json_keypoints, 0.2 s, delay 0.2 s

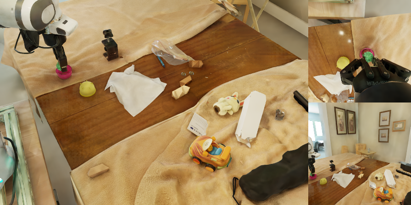R 289 306 54, 0 0 -100, -2 100 0, 27. Camera 223 -638 777, 30 63 -72, 90 -43 0
{"arm": {"points": [289.5, 305.8, 174.1, 289.8, 282.2, 54.2, 289.0, 329.3, 54.1]}}

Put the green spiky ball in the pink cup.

{"arm": {"points": [288.7, 304.9, 170.5, 288.5, 295.4, 50.4, 288.3, 315.4, 50.5]}}
